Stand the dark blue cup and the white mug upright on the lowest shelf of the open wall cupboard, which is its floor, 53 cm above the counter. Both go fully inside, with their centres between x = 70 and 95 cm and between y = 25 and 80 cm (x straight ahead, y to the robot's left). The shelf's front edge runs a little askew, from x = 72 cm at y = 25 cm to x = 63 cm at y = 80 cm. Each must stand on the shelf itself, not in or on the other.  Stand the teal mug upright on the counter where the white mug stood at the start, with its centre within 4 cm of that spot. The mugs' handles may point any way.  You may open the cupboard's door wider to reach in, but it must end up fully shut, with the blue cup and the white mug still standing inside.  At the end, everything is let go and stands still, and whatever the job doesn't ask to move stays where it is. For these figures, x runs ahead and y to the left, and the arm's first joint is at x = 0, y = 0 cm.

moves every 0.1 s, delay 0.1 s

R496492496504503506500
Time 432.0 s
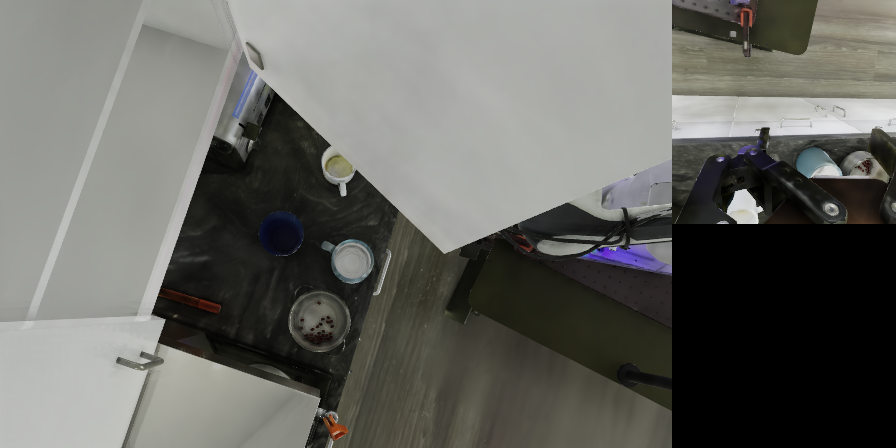C583 R559805289506597477476479405088e674724298

R492484493508506512500
R490477489512509517500
R493471488514511521500
R495467492516512522500
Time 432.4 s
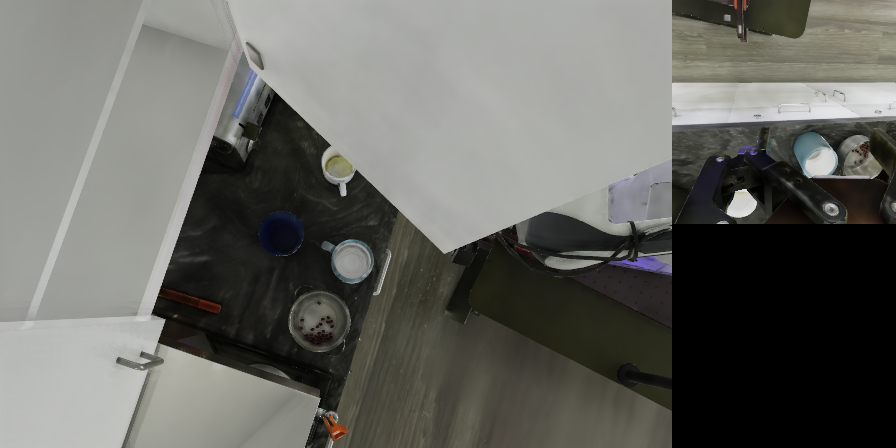C583 R554801285494598484472482406088e678726296

R497467497517512523500
R496467500517511523500
R494467502518511523500
R493469502518511523500
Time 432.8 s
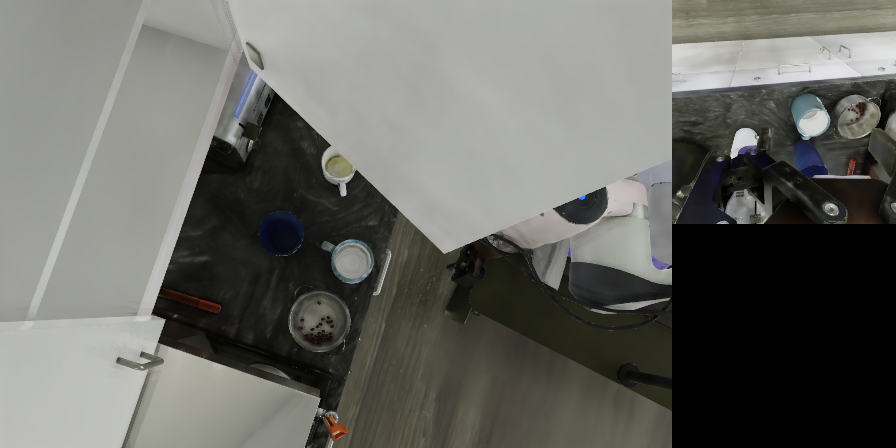C583 R550791280472596499466489407088e688731290

R493470502518510523500
R495471502517510524500
R496471503517509524500
R497469506517509525500
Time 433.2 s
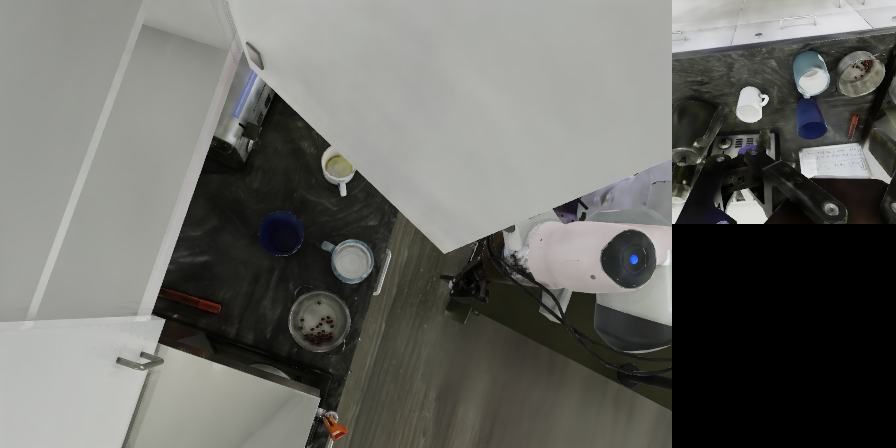C583 R546784276452587515461494408088e696738283

R497466509517509525500
R497462514518509525500
R496459517518509525500
R495457517517509525500
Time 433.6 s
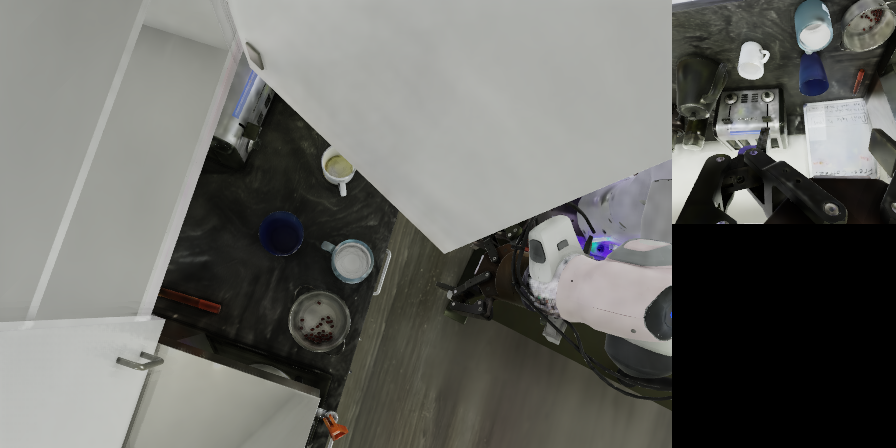C583 R543775275436571529457498410088e701747275

R495457516517509526500
R488451522513508519500
R481446528510506513500
R484448534506505507500
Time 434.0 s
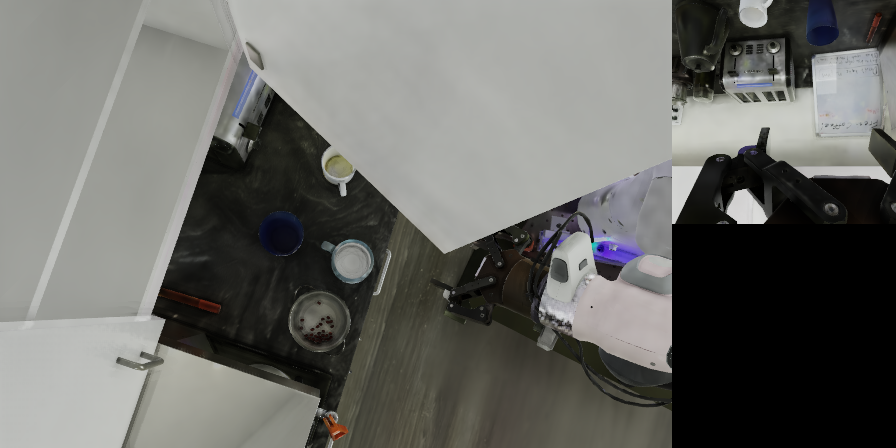C583 R539764278426554540452499412088e703753267

R487452534504503504500
R502465533503501502500
R515479533
R526489534502501500500
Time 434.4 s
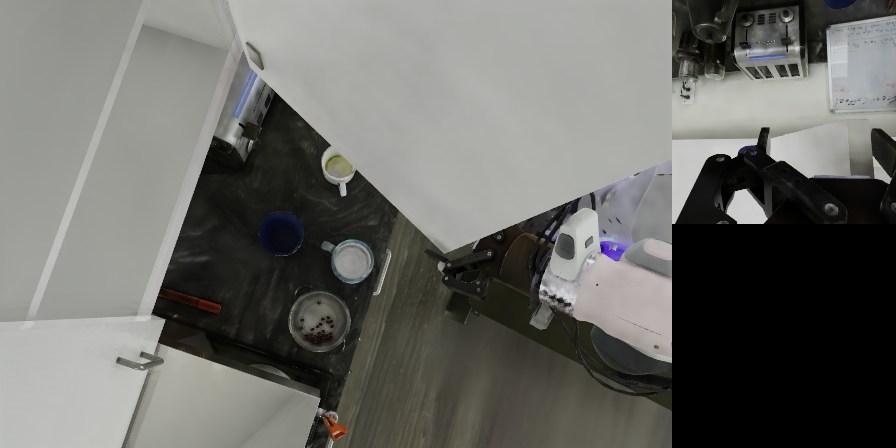C583 R537753288425550543450499414088e701753264

R535495535502503500500
R541497538502505500500
R545497543503507501500
R546497548503508501500
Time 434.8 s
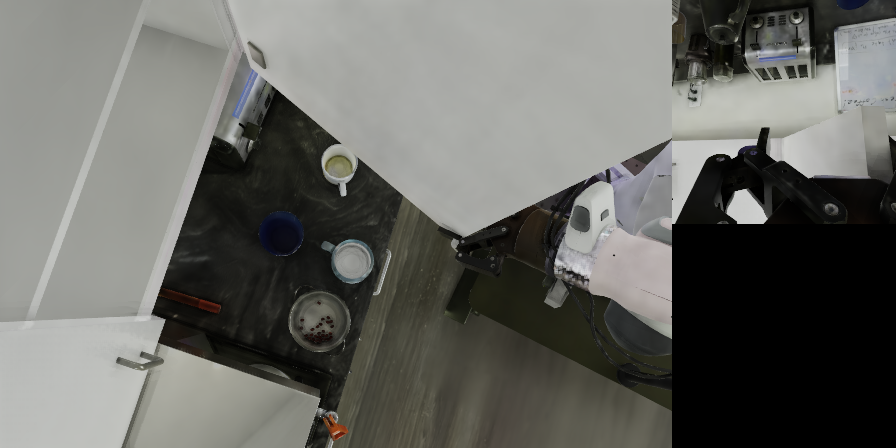C583 R543752295427552543448498414088e704755267

R545497548504509502500
R543497549504509502500
R541497550504508502500
R539497548503508501500
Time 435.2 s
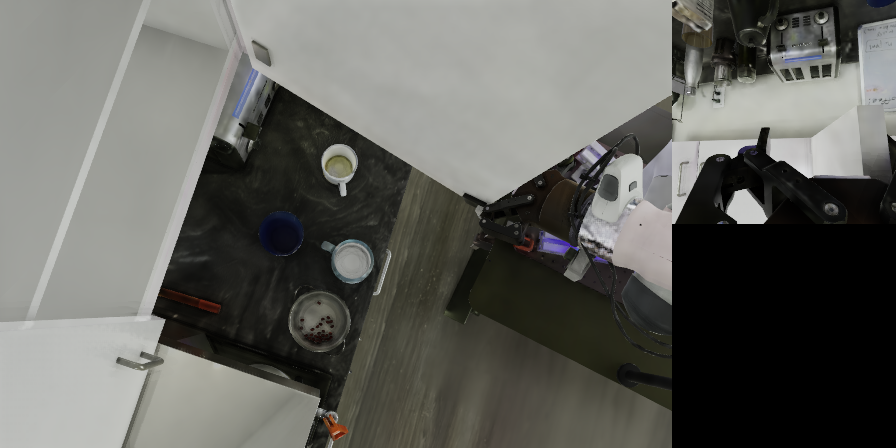C583 R552752307430552549442498418088e709761267

R537497551503508501500
R535497551504508501500
R533497549504508501500
R527497539504507501500
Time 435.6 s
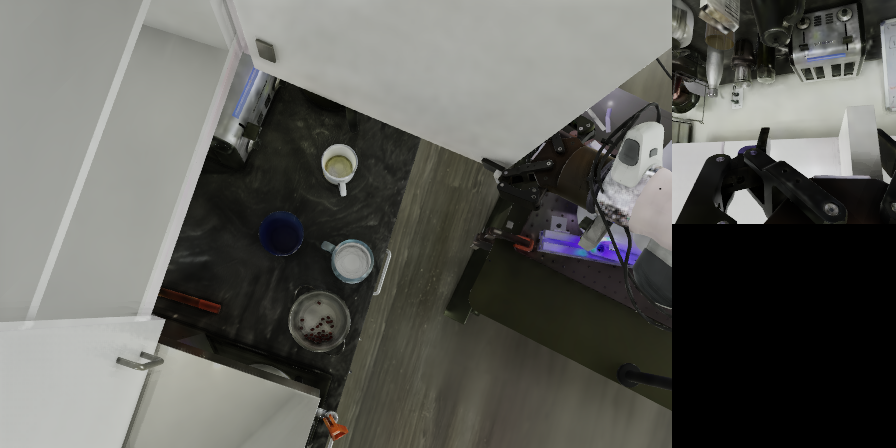C583 R559752320432552552438498422088e711765267

R524497534504507501500
R521497529504506501500
R520496527504505501500
R519496525504504501500
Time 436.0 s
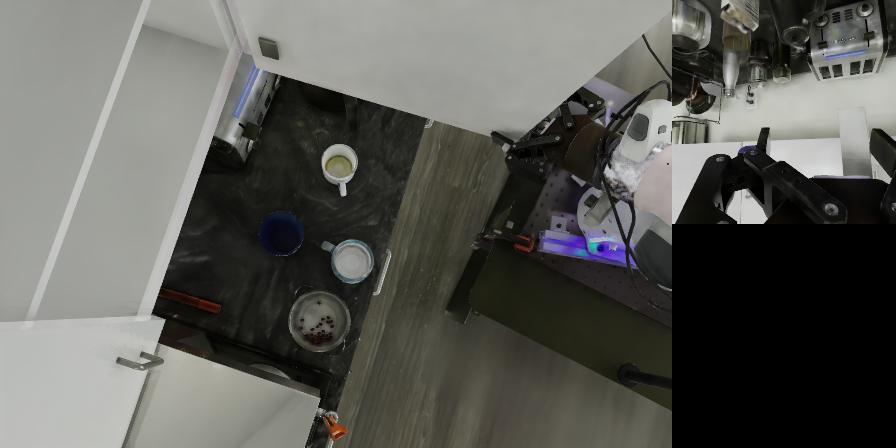C583 R562752328435552555434498425088e711766265

R518496523504504501500e505512497
R517496521504503501500e505512498
R516496518504503501500
R514496516504503501500
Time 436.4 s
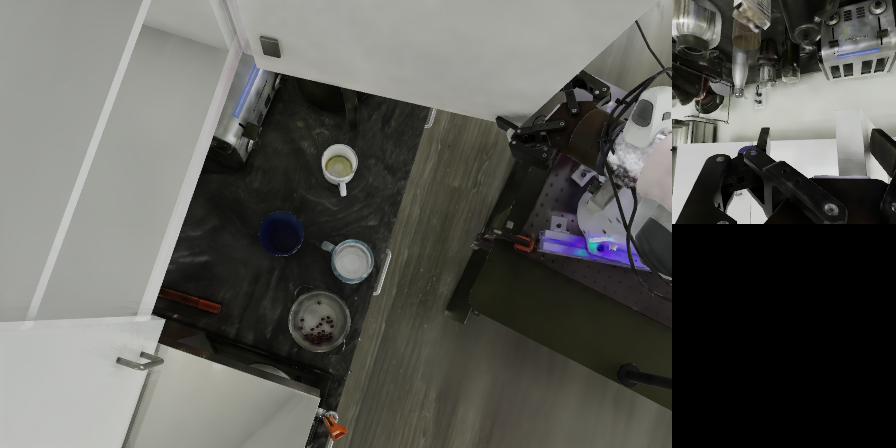C583 R564752332437553557433498426088e711766265

R514496516504503501500
R514496516504503501500
R513496514504502501500
R512496512504502501500
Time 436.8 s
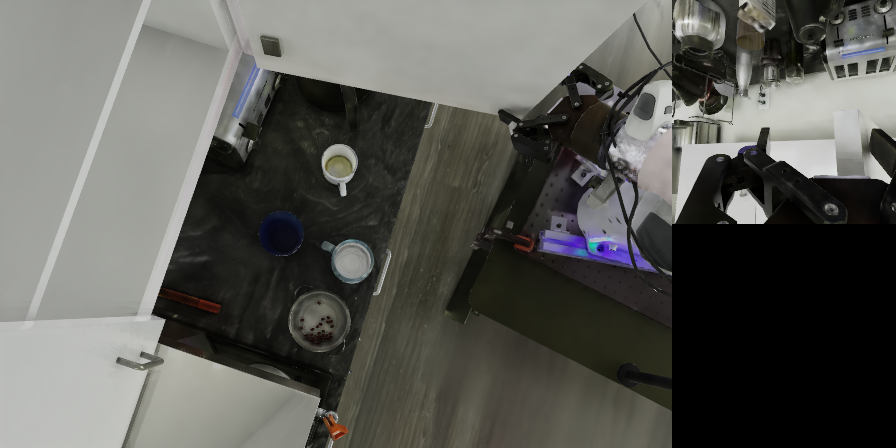C583 R565752335437553557432498427088e710766265

R511495509504502502500
R510495508504501502500
R510495508504501502500
R510495508504501502500
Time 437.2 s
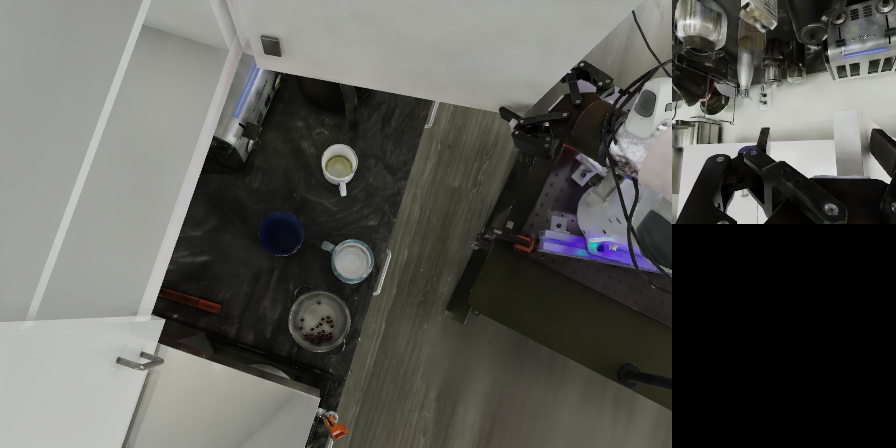C583 R565752335437552558432499427088e711767265

R510496507504501501500
R509497504503501501500
R506498502
R502499500
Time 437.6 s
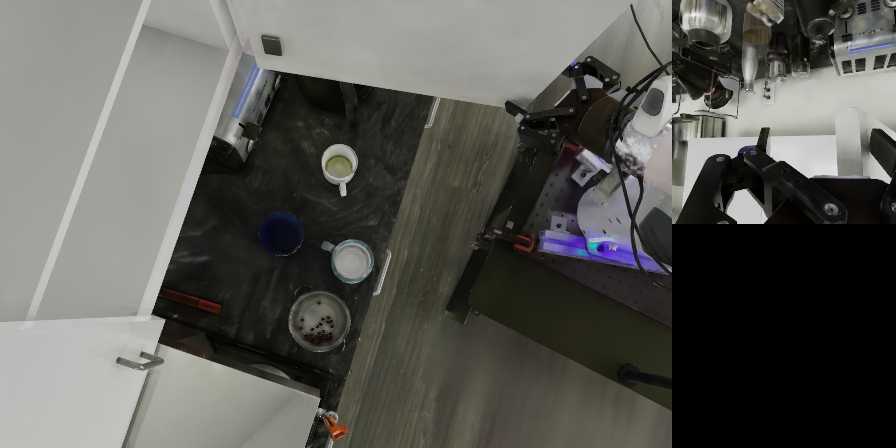C583 R568751337437550560431500428088e711769264

hold
R498501499
R497501499
R497501499
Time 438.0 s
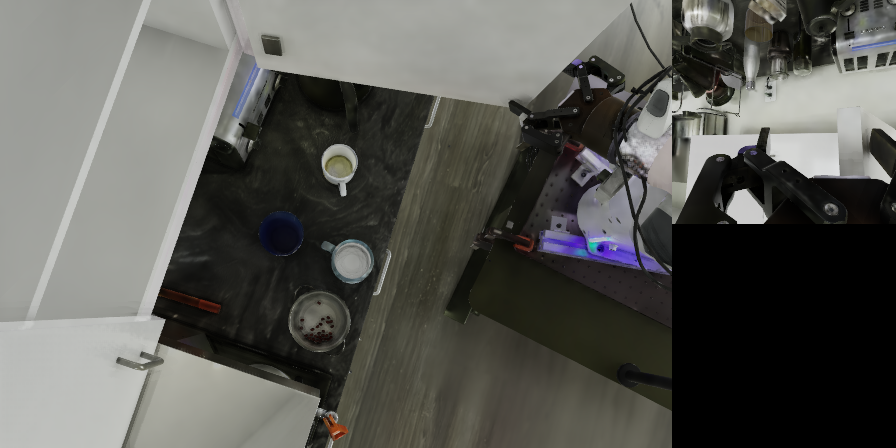C583 R568751337437549560431500428088e712770263

R497501499
R497501499
R497501499
R497501499
R497501499
R499515495
R501529490
R503541485
R504532485
R501530478497496502500
